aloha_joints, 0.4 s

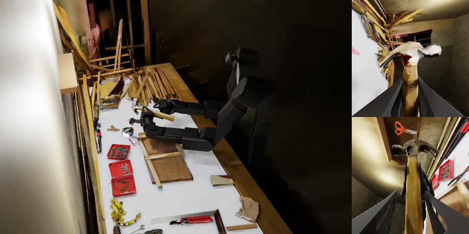R joints -15 -5 6 -81 -87 8 42, 509 4 181, 62 76 19, 25 4 -97, 59. L joints 31 5 -1 58 96 -16 -62, 567 5 191, 41 -87 26, -24 17 96, 26. Camera 153 1562 1228, 12 -82 -56, -99 -14 0
[0.533, 0.080, -0.021, 1.006, 1.676, -0.285, -1.077, 0.26, -0.257, -0.094, 0.113, -1.419, -1.518, 0.144, 0.732, 0.59]

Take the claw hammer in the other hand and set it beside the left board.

[0.431, -0.067, -0.058, 1.298, 1.628, -0.048, -1.043, 0.00, -0.136, 0.106, 0.073, -1.609, -1.556, 0.076, 0.754, 0.60]
